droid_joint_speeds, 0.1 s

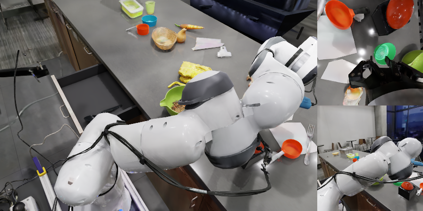R joints -49 58 63 -75 -39 93 -43, 658 -77 93, -24 16 -96, -77 57 28, 53. Camera -40 -346 787, 40 56 -72, 81 -58 0

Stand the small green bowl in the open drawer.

[-0.05, 0.07, -0.07, -0.21, -0.07, 0.23, 0.06, 0.40]
